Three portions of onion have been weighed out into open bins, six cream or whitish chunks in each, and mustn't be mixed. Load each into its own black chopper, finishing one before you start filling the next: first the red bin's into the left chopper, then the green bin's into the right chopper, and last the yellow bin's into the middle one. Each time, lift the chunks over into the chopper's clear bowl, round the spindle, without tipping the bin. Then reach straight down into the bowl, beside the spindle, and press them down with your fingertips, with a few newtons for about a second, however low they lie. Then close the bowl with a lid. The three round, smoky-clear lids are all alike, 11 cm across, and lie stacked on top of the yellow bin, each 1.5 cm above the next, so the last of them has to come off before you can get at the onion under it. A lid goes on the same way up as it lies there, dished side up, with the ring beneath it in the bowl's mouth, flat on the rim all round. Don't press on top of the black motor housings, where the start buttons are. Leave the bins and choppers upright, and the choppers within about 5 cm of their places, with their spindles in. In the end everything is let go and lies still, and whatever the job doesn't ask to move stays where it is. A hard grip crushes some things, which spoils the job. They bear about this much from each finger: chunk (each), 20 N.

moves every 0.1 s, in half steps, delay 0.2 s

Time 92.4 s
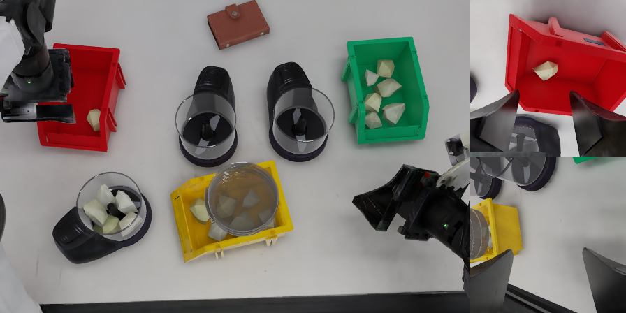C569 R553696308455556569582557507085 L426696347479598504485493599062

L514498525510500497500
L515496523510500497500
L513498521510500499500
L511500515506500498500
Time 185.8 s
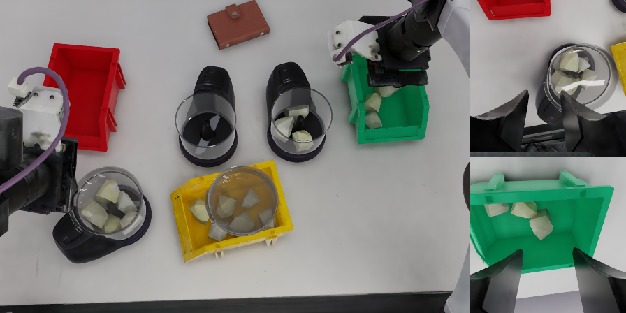C569 R564697366477596513489484598061 L435679309510581557599499483040

R507568509484502499495
R508586507480502499500
R508596499476502498500
R506580496480502499500
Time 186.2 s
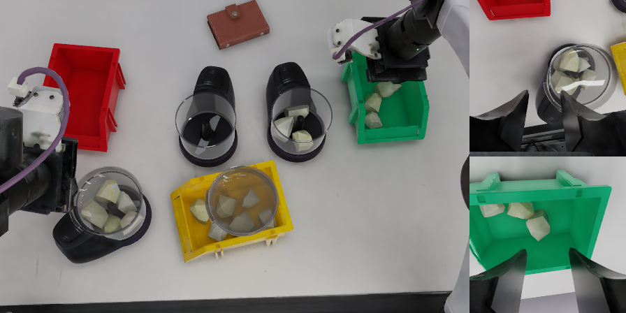C569 R564700368477597512489486598053 L435679309510581557599499483040

R504560500484502499500
R506548500488502499500
R506546500488502499500
R508552495486502499500
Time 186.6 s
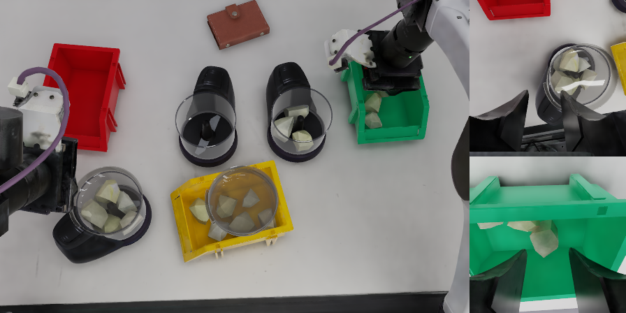C569 R565709368478597504490493599053 L435679309510581557599499483040

R509556493486502499500
R509556491486502499500
R507552492486502499500
R505546492488502499500
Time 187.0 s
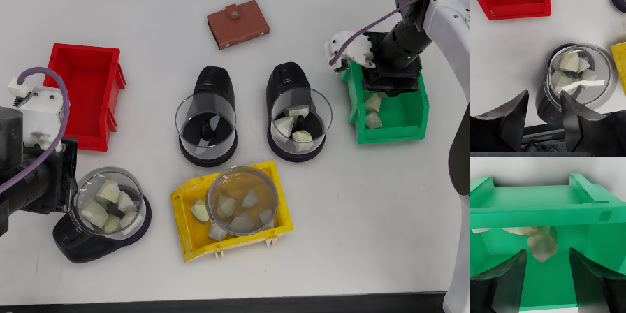C569 R566712368478598502491495599053 L435679309510581557599499483040

R504540494490500499500
R502534494490500499500
R502528494492500501500
R502528494492500499495
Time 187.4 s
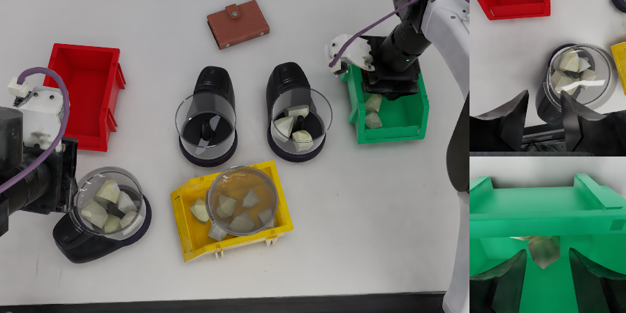C569 R566715368478598500491498600053 L435679309510581557599499483040

R502530494492500499495
R500526494492500501492
R500518496494500502492
R500506498498500502492
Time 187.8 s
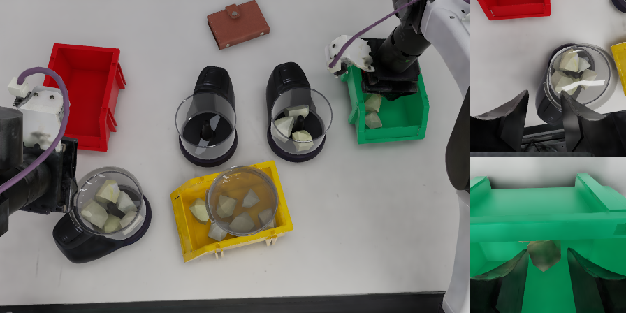C569 R566717368478598499491499600048 L435679309510581557599499483040

R498496500500500502492
R498496496500500502492
R496496496500500502492
R496496496500500500492
